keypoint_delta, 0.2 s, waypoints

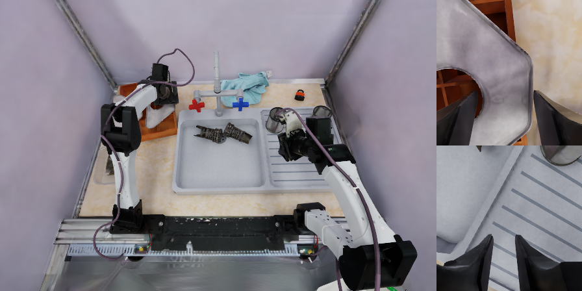R 218 693 367, -35 72 60, 86 0 50, 28. L -268 791 690, -7 79 61, 99 1 11, 63. Camera 855, -3 87 49, 100 3 0

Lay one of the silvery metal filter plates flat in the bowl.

R500500500496500498504500502 L499484493473499497530500503
